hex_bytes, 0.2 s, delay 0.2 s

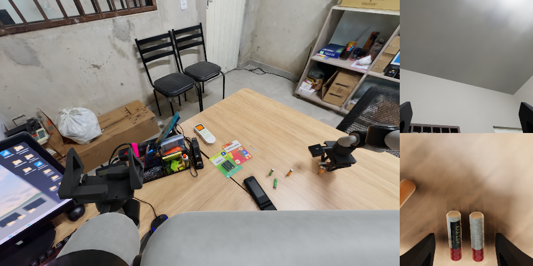R 522 588 379, 1 100 -1, 4 1 100, 50. L -180 230 175, 18 -95 26, 95 23 19, 89. Base. Camera 602, -2 72 70, 100 2 0

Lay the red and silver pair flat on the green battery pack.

80580C7EE7F18077F871780080080080080080002E800800800
